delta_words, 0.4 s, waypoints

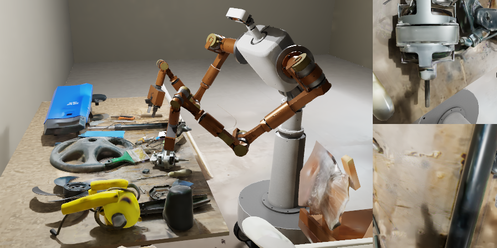R -205 733 2190, -28 95 -11, -35 0 94, 84. L -76 719 1680, -12 87 48, 12 -47 87, 84. Camera 854, 0 34 94, 100 0 0

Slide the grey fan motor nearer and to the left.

R right 0 tipaway 0 L left 5 away 2 tipaway 0
